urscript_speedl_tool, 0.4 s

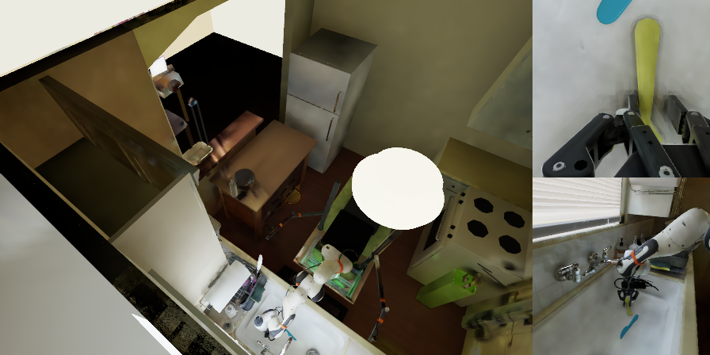R 22 2431 250, 23 97 -4, -5 -3 -100, 32. Camera 2445, 0 81 59, 100 0 0

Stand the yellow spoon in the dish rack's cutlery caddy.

speedl(in_tool([-0.002, -0.001, 0.004, 0.00, 0.00, 0.00]), a=5)
rq_move(254)
